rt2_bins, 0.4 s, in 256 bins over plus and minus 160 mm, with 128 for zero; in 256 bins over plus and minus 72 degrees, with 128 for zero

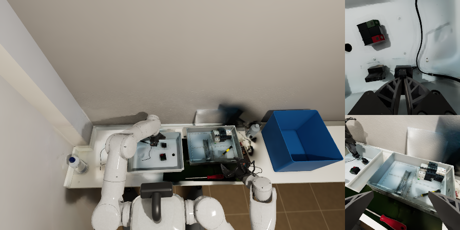R 261 -399 260, 74 34 -58, 40 -92 -2, 89. L 482 41 97, 0 -1 -100, 14 99 -1, 9. Camera -92 -48 1341, 54 -3 -84, -4 -100 1

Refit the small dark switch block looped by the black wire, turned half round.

0 128 128 128 128 128 128 2 129 128 128 128 128 213 255
